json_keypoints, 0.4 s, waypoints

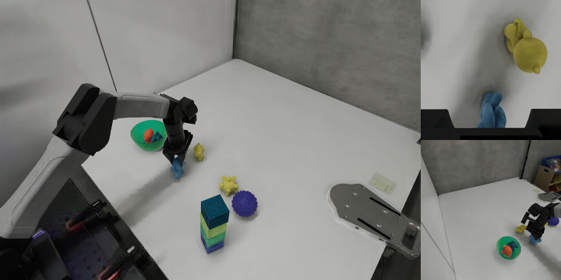R 484 63 78, 14 8 -99, 51 -86 0, 29. Camera 172 -414 721, 52 51 -69, 70 -71 0
{"arm": {"points": [467.7, 53.0, 196.1, 472.1, 84.1, 77.7, 496.8, 42.0, 77.7]}}

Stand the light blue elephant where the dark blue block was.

{"arm": {"points": [466.3, 52.9, 193.4, 477.1, 71.5, 74.9, 487.2, 54.3, 74.8]}}
